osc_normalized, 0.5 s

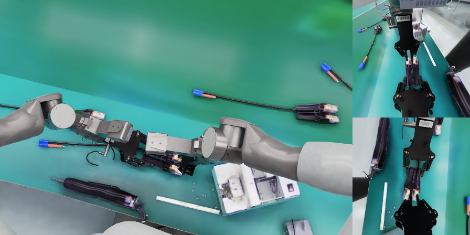R 305 21 26, -5 35 -94, 99 10 -1, 13. L 302 111 17, -7 -84 -54, -100 9 0, 44. Camera 108 -16 1061, 29 7 -95, 25 -97 0

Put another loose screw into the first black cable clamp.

[-0.088, -0.114, 0.084, -0.151, -0.086, 0.396, 0.60, 0.000, 0.000, 0.000, 0.000, 0.000, 0.000, 0.21]
